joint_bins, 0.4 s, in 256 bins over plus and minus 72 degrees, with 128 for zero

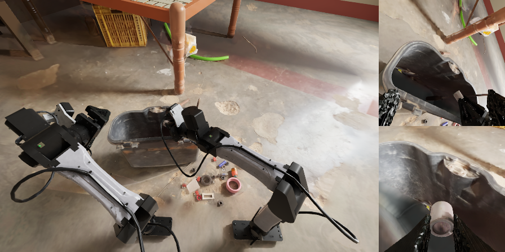R joints 48 95 83 -13 -2 0, 343 154 301, 59 68 -43, 75 -66 -2, 26. L joints 58 74 106 -84 52 -10, 236 360 427, 87 -9 -49, 34 -62 71, 94. Camera -101 56 850, 62 2 -78, 4 -100 1

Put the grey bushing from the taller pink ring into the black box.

128 128 128 130 128 128 40 128 128 128 128 128 128 255
